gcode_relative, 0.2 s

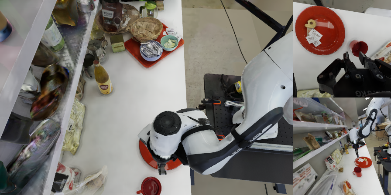R 451 259 216, -1 13 -99, -13 98 13, 35. Camera 496 369 1008, 3 -45 -89, -100 -8 0

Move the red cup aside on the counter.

G91 G1 X8.0 Y16.5 Z-40.8 A0.8 B0.5 C-0.3 S34.5
